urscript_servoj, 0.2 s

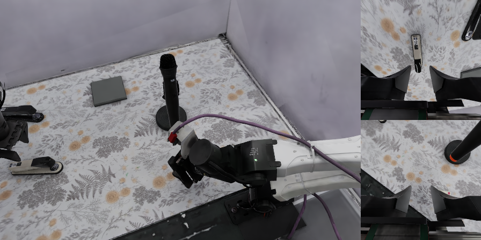R joints 66 42 25 -22 24 19, 151 -113 101, 67 48 -57, 58 -81 0, 55. L joints -3 101 86 -67 -19 -71, 349 313 120, 15 31 -94, 94 -35 4, 56. Camera -124 -19 729, 55 -19 -82, -34 -94 -1
servoj([1.1579, 0.7284, 0.4341, -0.3887, 0.4225, 0.3397]) # right
rq_move(99) # right
servoj([-0.0473, 1.7687, 1.5055, -1.1607, -0.3258, -1.2313]) # left
rq_move(97) # left

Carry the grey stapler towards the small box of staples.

servoj([-0.0296, 1.8058, 1.5521, -1.2346, -0.3127, -1.2550]) # left
rq_move(96) # left
